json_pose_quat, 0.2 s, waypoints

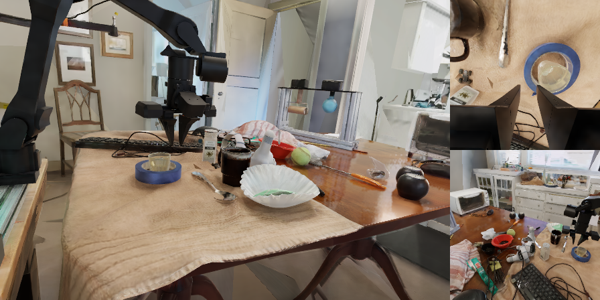R 324 -48 106, 0 7 -100, -98 -19 -1, 22. Camera 124 -673 241, 46 86 -23, 89 -46 8
{"arm": {"position": [0.324, -0.048, 0.106], "rotation": [0.028, -0.770, 0.638, 0.025], "gripper": 0.022}}

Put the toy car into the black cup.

{"arm": {"position": [0.351, -0.040, 0.106], "rotation": [0.052, -0.897, 0.439, 0.024], "gripper": 0.023}}
